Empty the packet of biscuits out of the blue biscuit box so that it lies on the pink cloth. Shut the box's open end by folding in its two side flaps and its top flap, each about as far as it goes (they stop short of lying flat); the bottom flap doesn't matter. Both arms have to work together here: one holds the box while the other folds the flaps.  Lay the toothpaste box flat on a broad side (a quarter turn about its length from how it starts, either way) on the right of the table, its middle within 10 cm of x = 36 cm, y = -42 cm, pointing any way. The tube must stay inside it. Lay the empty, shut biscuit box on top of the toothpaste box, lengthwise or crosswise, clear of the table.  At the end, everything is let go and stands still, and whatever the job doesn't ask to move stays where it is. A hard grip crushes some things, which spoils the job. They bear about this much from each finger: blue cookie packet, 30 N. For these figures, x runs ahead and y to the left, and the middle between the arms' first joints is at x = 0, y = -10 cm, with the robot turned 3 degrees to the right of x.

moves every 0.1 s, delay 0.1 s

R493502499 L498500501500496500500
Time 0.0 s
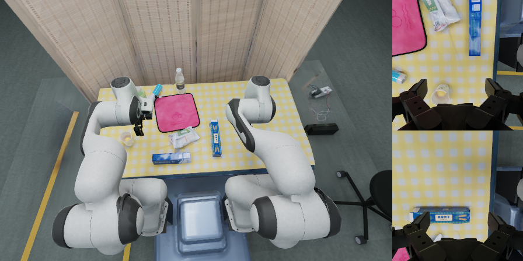C561 R561732381500600497502497400085e563645264 L432728379501600500505500400085e439645261

R486505498 L497500502500491500500
R469511495 L493500504500482500500
R458515494 L492501506500476500500
R446520492 L489501509500470500500
R441522492501499500500 L488501510499465500500
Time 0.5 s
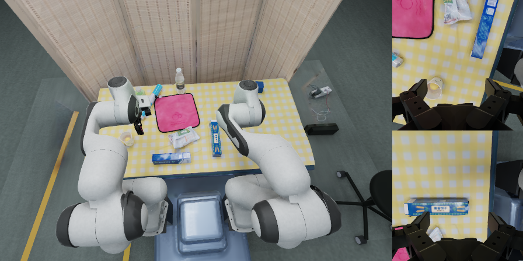C561 R544737377500600497503497400085e563644265 L428729381501600501541500409085e442644263

R438523492 L487501510499463501500
R438523493 L487501509499464501500
R439522493 L488501509500464500500
R439522493501500500500 L488501509500463500500
R438522492 L487501510500464500500
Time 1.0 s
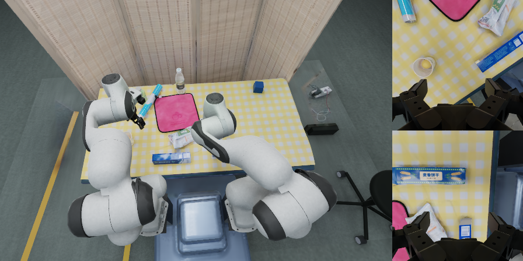C561 R512749372500600498504498400085e561641274 L420729385501600501591500457085e448642270

R438523492 L489501509499466501500
R438526492 L491500508500473500500
R438528493500500500500 L493500506500479500500
R440530493 L496501504500487500500
R441530494501499500500 L498501502499495500500
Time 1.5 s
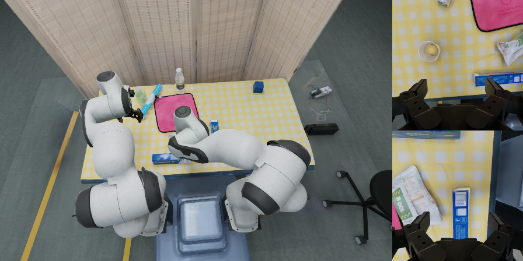C561 R483761366500600499504499400085e553638292 L416729388500600501600500500085e451641275

R452526496 L501501502
R461522498
R478512500
R487506500
R497501500
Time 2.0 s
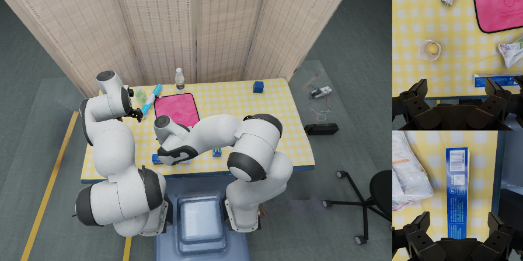C561 R463772363500600499505499400085e544640313 L415729388500600500600500503085e451641276

hold
hold
hold
hold
R499505500500500500481
R499509500500500500481
